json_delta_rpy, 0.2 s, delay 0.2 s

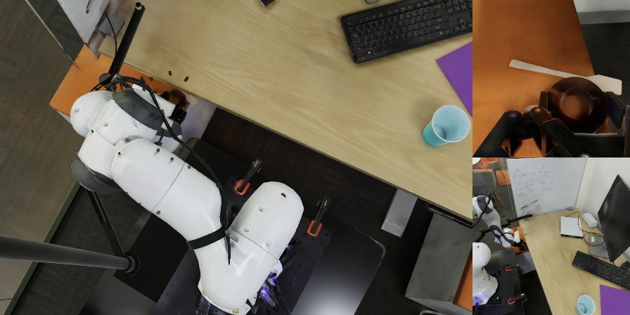R 435 -311 561, -1 -77 -64, -100 2 0, 66. Camera -2 66 2156, 11 -19 -98, -87 -49 0

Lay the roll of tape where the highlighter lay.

{"arm": {"position": {"x": -1.2, "y": 3.3, "z": 27.8}, "rotation": {"roll": -0.8, "pitch": -1.7, "yaw": 2.0}, "grip": 0.30}}
